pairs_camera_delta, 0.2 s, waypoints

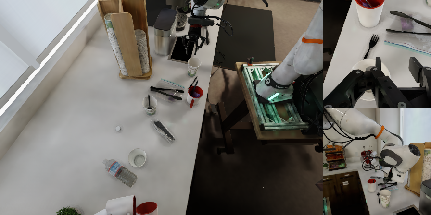R 180 -332 910, -9 91 40, -100 -10 0, 47. Camera 857, 0 -45 -89

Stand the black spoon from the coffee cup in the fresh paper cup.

position x=-21 y=+27 z=-10 rotation rx=+5.7 ry=-0.4 rz=-0.5 grip=-27
